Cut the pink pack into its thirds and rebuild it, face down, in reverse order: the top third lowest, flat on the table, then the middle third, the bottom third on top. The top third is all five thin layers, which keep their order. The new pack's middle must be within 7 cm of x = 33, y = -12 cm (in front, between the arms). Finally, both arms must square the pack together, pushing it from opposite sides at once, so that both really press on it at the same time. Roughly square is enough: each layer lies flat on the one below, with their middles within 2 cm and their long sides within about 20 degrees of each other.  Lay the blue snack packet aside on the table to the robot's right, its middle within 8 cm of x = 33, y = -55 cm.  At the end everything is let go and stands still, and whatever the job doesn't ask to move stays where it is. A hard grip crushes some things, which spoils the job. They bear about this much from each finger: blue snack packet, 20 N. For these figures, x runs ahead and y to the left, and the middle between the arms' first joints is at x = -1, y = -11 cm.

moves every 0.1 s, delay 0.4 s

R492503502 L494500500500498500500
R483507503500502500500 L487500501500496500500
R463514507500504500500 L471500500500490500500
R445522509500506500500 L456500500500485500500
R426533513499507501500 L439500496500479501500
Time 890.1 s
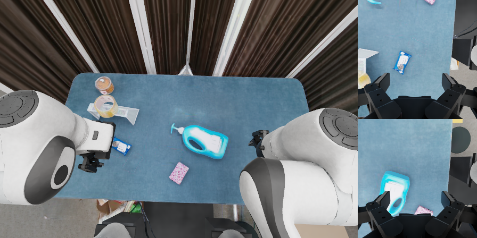C569 R561641266502600501494502400085e551557147 L439641277502600500492500400085e427556158

R416541514498508501500 L427500492500476501500
R411545516497509501500 L419500485500472502500
R410547517496510501500 L415500479500470502500
R410545519496510502500 L415500470499469502500
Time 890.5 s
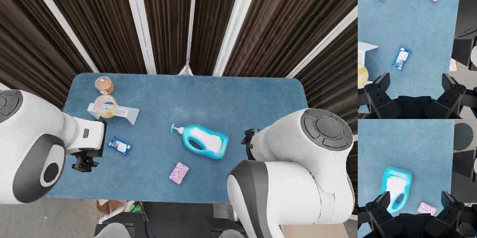C569 R552642268502600504491504401085e551556149 L432641277503600500501500400085e428556158

R409543521496510502500 L417499464499468502500
R407541522495510503500 L424499459499469502500
R405542522495511503500 L431498455499471502500
R405542522495510503500 L442498456499474502500
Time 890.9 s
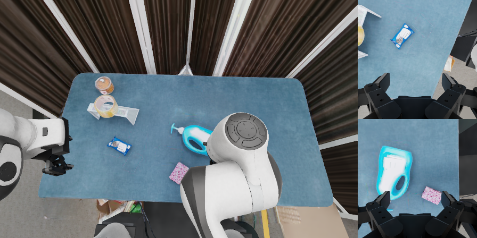C569 R527653272503600505483505402085e549553159 L408642275503600501528500404085e432556158

R406543523496510502500 L452498457499477502500
R407544523496510502500 L466498465499482501500
R406545523496510502500 L477498472499487501500
R405545523496509502500 L488499482498492501500
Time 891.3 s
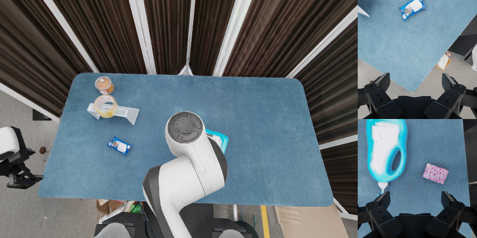C569 R502663277502600504473505404085e545550178 L384642265503600502555500417085e437556158

R404546523496509502500 L495499488498495501500
R404547523496510502500 L499499492497497502500
R405548523497510501500 L500499493497498502500
R412553523497509500500 L500499493497499501500
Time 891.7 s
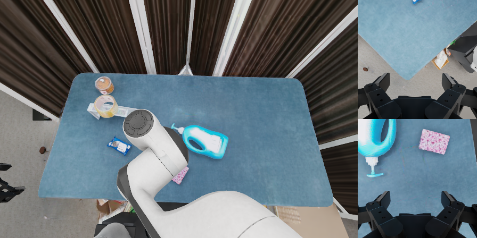C569 R477672283502600504464504407085e541552201 L372641256503600503569501428085e440557157

R417557523497507499500 L500499493
R432560521498505499500 L501499495
R445562519498503498500 L501498497
R464559516499502498500 L501498499
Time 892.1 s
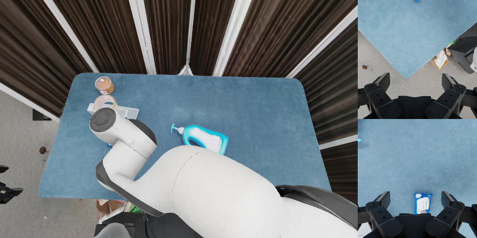C569 R450683288499600503456502410085e533563224 L371642255502600503571501429085e440557157

R479555513
R489543510
R494532508
R495520507
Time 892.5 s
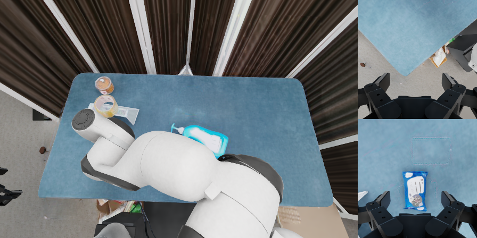C569 R430698293498600500453499412085e520578236 L371641254501600501571500430085e440557157

R495511506
R495507505
R495506504
R496507503
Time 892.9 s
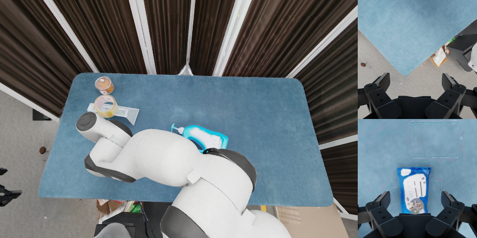C569 R427710294499600499452499412085e515588241 L371641254501600501571500430085e440558156

R497508503
R497508502
R498506502
R498504502
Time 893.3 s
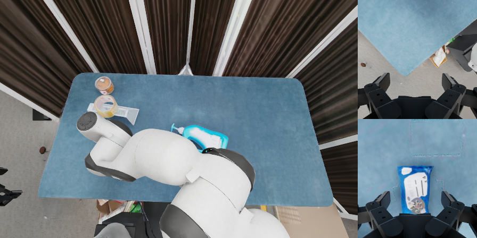C569 R427710295499600499452499412085e514589241 L371641254501600501571500430085e440558156

R499501501
hold
R500498500
R501498500
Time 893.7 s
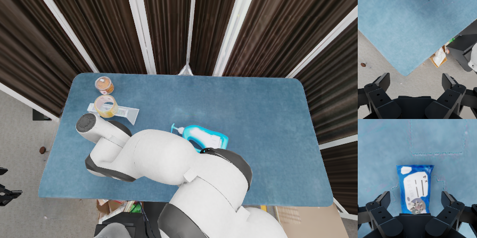C569 R426712295500600500452500412085e514590242 L371641254501600501571500430085e440558156

R501498499
R501499499
R501499499
R501499499
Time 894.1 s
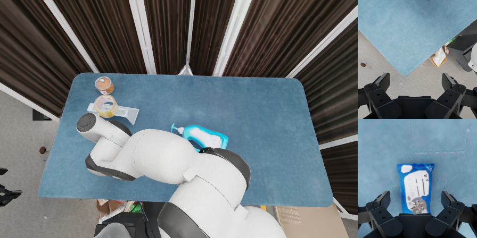C569 R426712296500600500452500413085e513591242 L371641254501600501571500430085e440558156

R501499499
R501499499
hold
R501500499
R501502499
R501504499
R501506499
R501507499
R501508499
R501508499
R500508500
R500508500
R500507500
R500506500
R499506500
R499505500
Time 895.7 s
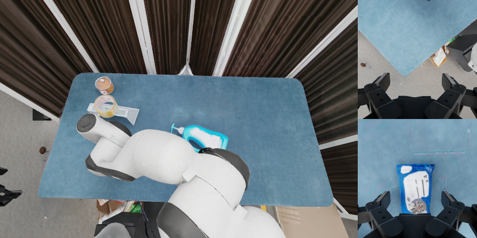C569 R426713296500600500452500412085e513591242 L371641254501600501571500430085e440558156

R500505500
R500504500
hold
hold
hold
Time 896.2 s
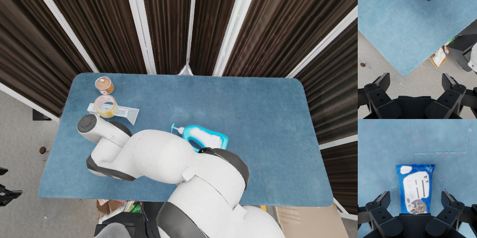C569 R426714296500600500452500412085e513591242 L371641254502600501571499430085e440558157

hold
hold
hold
hold
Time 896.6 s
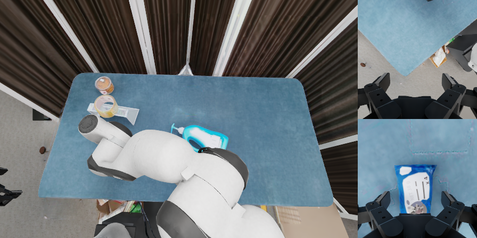C569 R426715296500600500452500412085e513592242 L371641254501600501571500430085e440558157

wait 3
R500498500500500500477
R500498500500500500477
R500498500500500500478
R500498500500500500492
hold
hold
R500490500
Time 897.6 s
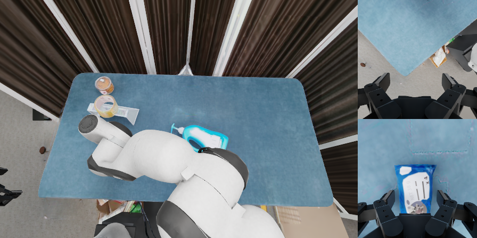C569 R426715296500600500452500413066e513592242 L371641254501600501571500430085e440558157

R501482500
R508468498
R516456496
R522456493
R527461489
R525475487496500499500
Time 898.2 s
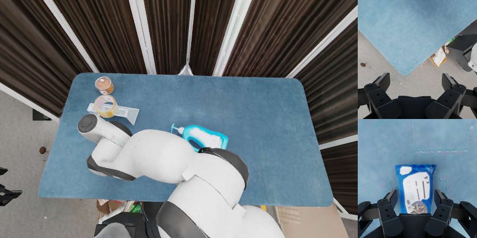C569 R426713297499600501452501413062e513591242 L371641254501600501571500430085e440558157

R520488485495500500500
R514497485495500500500
R509501486495499501500
R507501488495499501500
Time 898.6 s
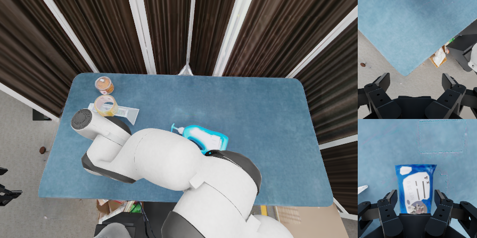C569 R428702299500600505451504413062e516584239 L371641254501600501571500430085e440558157

R506499489495499501500
R505498492496499501500
R505497495
R504497498
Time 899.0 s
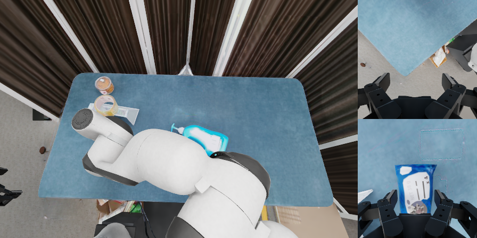C569 R431700297501600504451504413062e518581238 L371641254501600501571500430085e440558157

R502498499
hold
hold
hold
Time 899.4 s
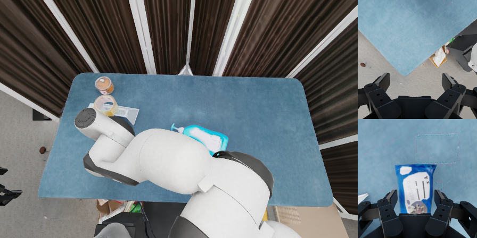C569 R432700295500600500451500413062e519581238 L371641254501600501571500430085e440558157

hold
hold
hold
hold
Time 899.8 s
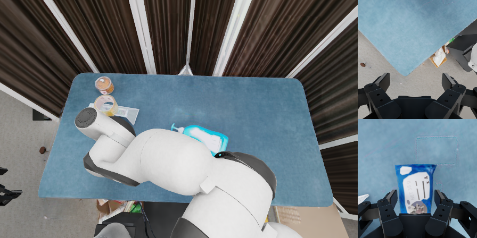C569 R433700295500600500452500412062e520579237 L371641254501600501571500430085e440558157

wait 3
R499492501
R500483500
R518472498
R537462496
R565465492501498500500
R588473488501497499500
R603484483501497499500
R607492480502497500500
R607496479502497500500
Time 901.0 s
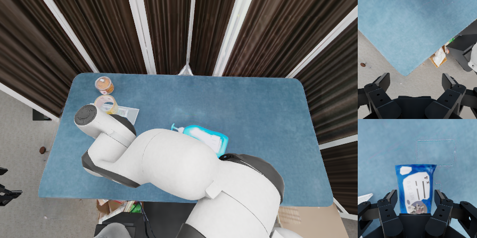C569 R436694295500600499452499412062e522576235 L371641254501600501571500430085e440558157

R604496478502497501500
R602495479503496501500
R600493480503496500500
R599493482504496500500
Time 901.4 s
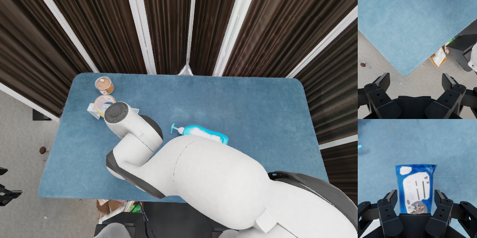C569 R462690292500600498455498411062e534563225 L371641254501600501571500430085e440558157

R598492483504497500500
R598493485504497500500
R599493485504497499500
R598493486504497499500
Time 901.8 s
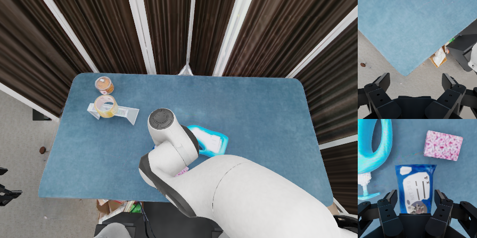C569 R492690285499600497458497409062e543555212 L371641254501600501571500430085e440558157

R597493486504497500500
R596494486504497500500
R596494487504497500500
R595495487504497500500
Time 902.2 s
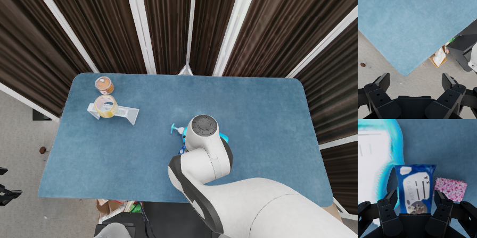C569 R521690280500600497462497408062e547550199 L371641254501600501571500430085e440558157

R594495487504496500500
R595496488503496499500
R596496488503495498500
R593506489503495497500
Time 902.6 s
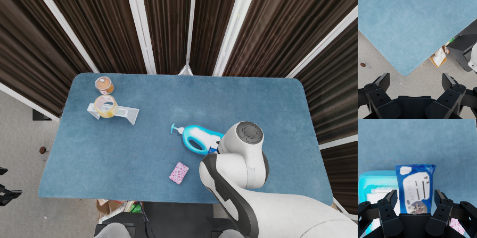C569 R550690274499600497464497407062e551549191 L371641254501600501571500430085e440558157

R590517490502495497500
R571535493501496497500
R554553496500497497500
R533562501498497497500
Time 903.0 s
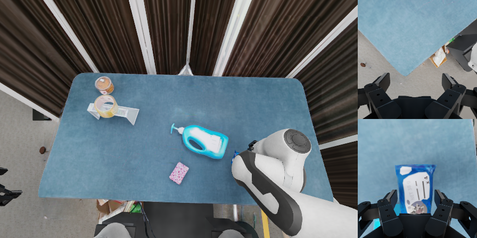C569 R577689269497600499467498406062e555549188 L371641254501600501571500430085e440558157

R519564504498497498500
R510554507498498499500
R508542510
R506528512
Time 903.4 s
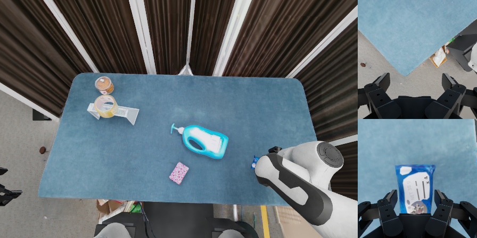C569 R597696264498600503469502405062e561550194 L371641254501600501571500430085e440558157

R505518513
R505510512
R505506510
R505504509
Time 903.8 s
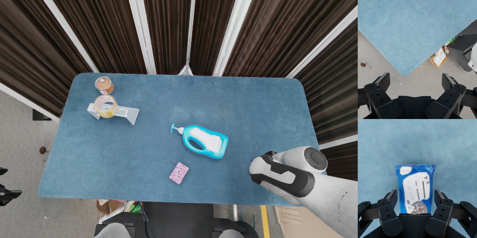C569 R600710263499600500470500405062e567554209 L371641254501600501571500430085e440558157

R505504509
R505504509
R505504508
R505505507
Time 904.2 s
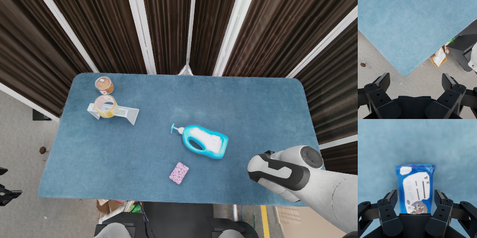C569 R600712264499600500470499404062e569555213 L371641254501600501571500430085e440558157

R503505505
R502505503
R501503501
hold
hold
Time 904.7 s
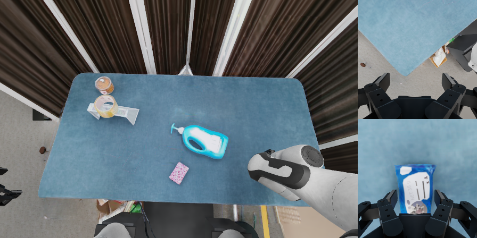C569 R601712265499600501471501404062e569556214 L371641254501600501571500430085e440558157

R499498499
R499497500
R499497499
R499497499
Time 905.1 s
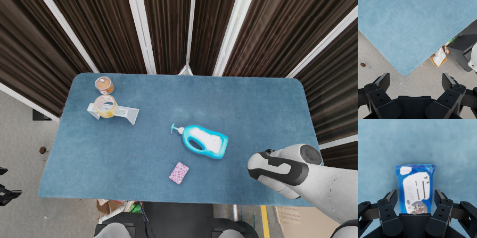C569 R601714266499600500471500404062e570557216 L371641254501600501571500430085e440558157

R499497499
R499497499
R499497499
R499498499500500500523
R499498499500500500523
R499498499500500500522
R499498499500500500510
R499489499
R499480499
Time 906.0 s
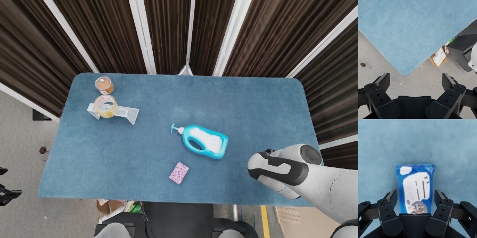C569 R601714266499600500471500404068e570557216 L371641254501600501571500430085e440558157

R493459498500497500500
R487441496499494500500
R462438492499484499500
R438441487500476499500
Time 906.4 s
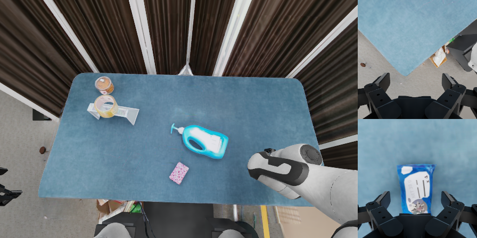C569 R601713266500600501471501404084e569556214 L371641254501600501571500430085e440558157

R415463483500469498500
R402483480500464498500
R400499479500462498500
R402507479499462498500
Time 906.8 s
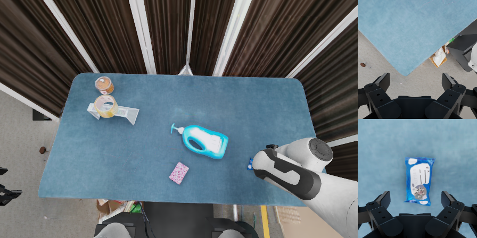C569 R597700268498600500480500402084e564551202 L371641254501600501571500430085e440558157

R405509483499463499500
R406509487500464500500
R405509489500464500500
R405509489500464501500
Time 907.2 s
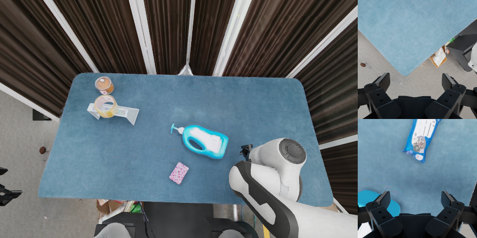C569 R569693266499600501514501401084e555548186 L371641254501600501571500430085e440558157

R406512490500464501500
R407516492499465501500
R415524495498470501500
R422532498497476500500
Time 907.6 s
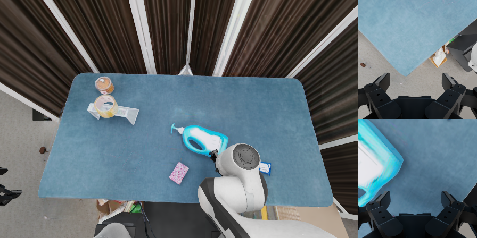C569 R541694263500600501550500413084e551548184 L371641254501600501571500430085e440558157

R442542500496485500500
R458549502496492500500
R475547503496497500500
R485542503497500500500
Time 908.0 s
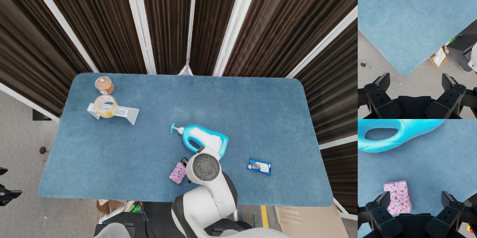C569 R515695260500600503576502435084e548549187 L371641254501600501571500430085e440558157

R491530503
R495520504
R495513504
R495509504
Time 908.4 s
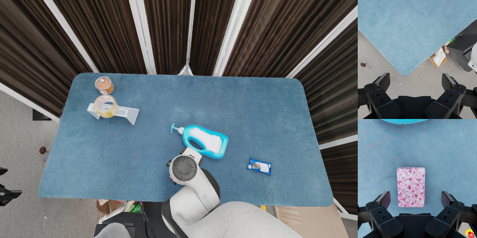C569 R504704260499600502583502444084e543551201 L371641254501600501571500430085e440558157

R495508503
R495508502
R495509502
R496508501
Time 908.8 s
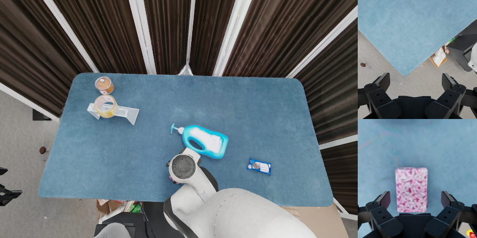C569 R503708260499600501583501444084e541553208 L371641254501600501571500430085e440558157

R498506501
R499504501
hold
R501498500
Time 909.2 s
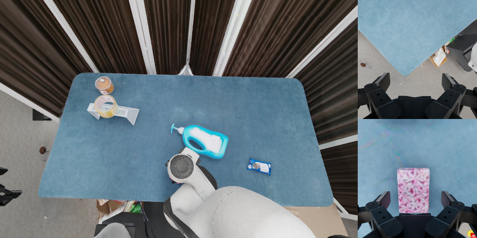C569 R502709261500600501582501443084e541554209 L371641254501600501571500430085e440558157

R501497500
R501496500
R501496500
R501497499
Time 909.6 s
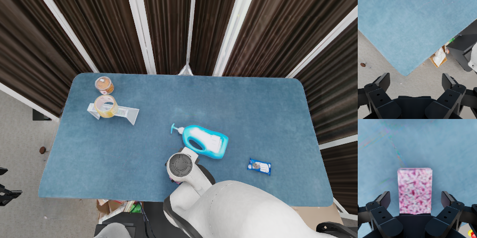C569 R502711261499600500582500443084e540555212 L371641254501600501571500430085e440558157

R501497499
R501497499
R501497499
R501498500
R500499500
R500501500
R500502500
R500503500
R501504500
R501505500
R501506500
R501506500
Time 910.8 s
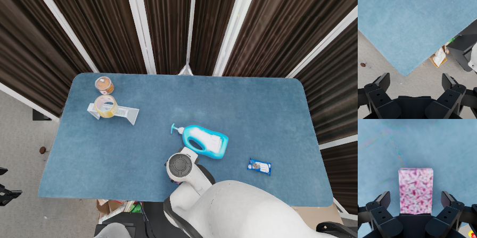C569 R501711261499600500582501443084e540555212 L371641254501600501571500430085e440558157

R500507499
R500507499
R500508499
R500508499
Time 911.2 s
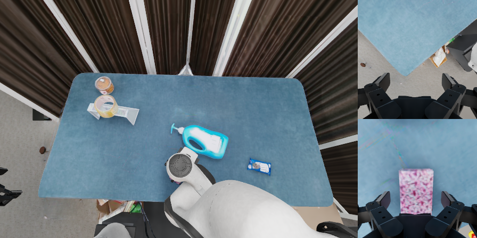C569 R502711262499600501582501443084e540555212 L371641254501600501571500430085e440558157

R500508499
R500508498
R500508498
R500508498
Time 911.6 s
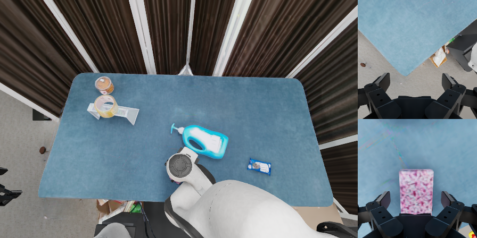C569 R502711262500600501582501443084e540555212 L371641254501600501571500430085e440558157

R500507498
R499505499
R499503500
R499500502
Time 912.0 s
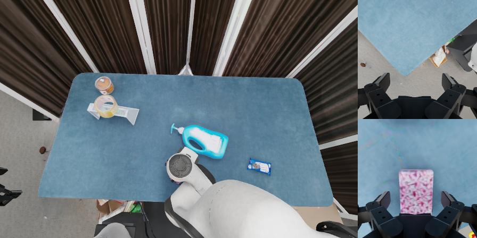C569 R502711262500600501582501443084e540555213 L371641254501600501571500430085e440558157

R499498503
R499498503
R499498503
R500498501
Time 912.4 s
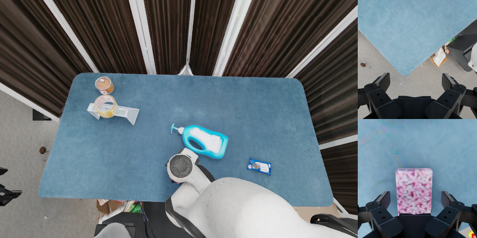C569 R502713261499600500582500443084e539556214 L371641254501600501571500430085e440558157

R500499500
hold
hold
hold
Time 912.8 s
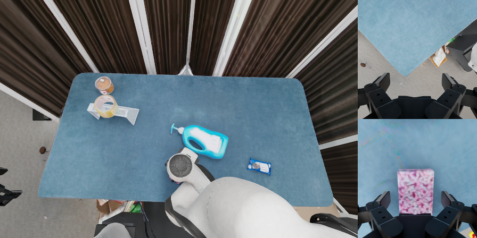C569 R502713261499600500582501443084e539556214 L371641254501600501571500430085e440558157

R501500499
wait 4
R500500500500500500460
R500500500500500500460
R500500500500500500460
R500500500500500500465
R500500500500500500480
R500500500500500500481
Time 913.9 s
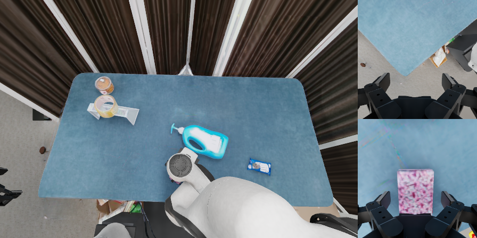C569 R502713261499600500582501443077e539556214 L371641254501600501571500430085e440558157

R500500500500500500481
hold
hold
hold
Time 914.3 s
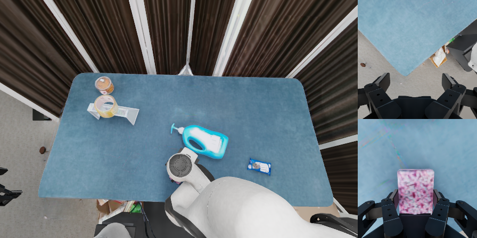C569 R502713261499600500582501443054e539556214 L371641254501600501571500430085e440558157

hold
R500492501
R499484501500502500490
R493474510500517500490
R486466519500532500490
R479468530501544501490
R473475536501549501490
R469486537500551502490
R468496538499552502490
R470512533499545502490
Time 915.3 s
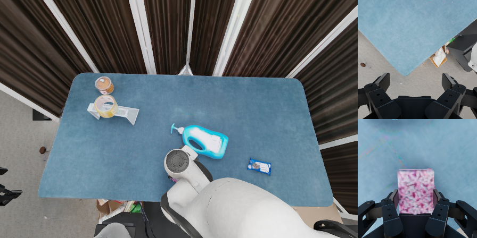C569 R500709265501600500571499429054e539555212 L371641254501600501571500430085e440558157

R473526529498539502490
R482534518497525502490
R489536510497514501490
R493529506498506502490
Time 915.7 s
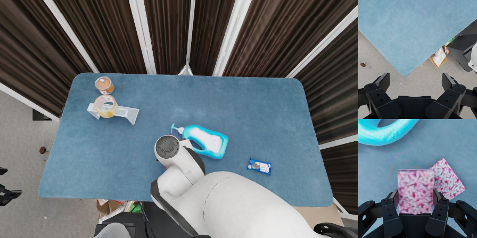C569 R493702276501600503528502404054e538556213 L371641254501600501571500430085e440558157

R495520504500503502490
R495512503
R495507503
R495503503
